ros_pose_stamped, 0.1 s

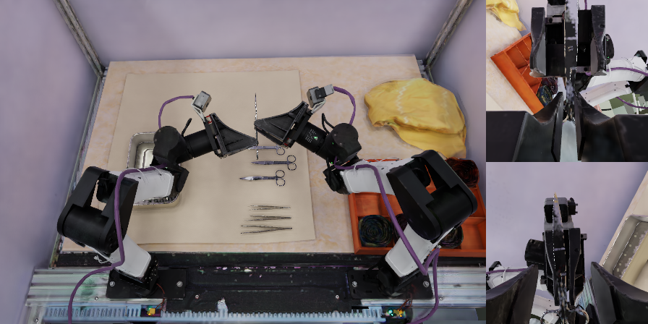R 324 10 253, 49 85 22, 41 0 -91, 57. L 289 36 239, 31 -94 14, -42 0 91, 9. Camera -162 27 960, 48 3 -88, 1 -100 -3
right_pose: {position: {x: 0.3243, y: 0.0102, z: 0.2530}, orientation: {x: -0.622, y: 0.049, z: -0.336, w: 0.706}}
right_gripper: {position: 0.0574}
left_pose: {position: {x: 0.2892, y: 0.0361, z: 0.2394}, orientation: {x: 0.656, y: -0.030, z: 0.269, w: 0.705}}
left_gripper: {position: 0.0093}

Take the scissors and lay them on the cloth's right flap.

right_pose: {position: {x: 0.3243, y: 0.0102, z: 0.2531}, orientation: {x: -0.622, y: 0.049, z: -0.336, w: 0.706}}
right_gripper: {position: 0.0582}
left_gripper: {position: 0.0000}
